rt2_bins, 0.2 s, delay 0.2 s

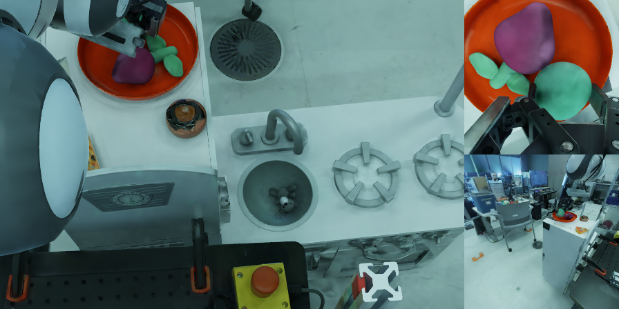R 637 -22 44, 17 5 -98, 35 93 11, 62. Camera 64 -173 822, 42 -1 -91, -2 -100 0

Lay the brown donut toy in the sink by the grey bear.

0 128 128 128 128 128 129 36
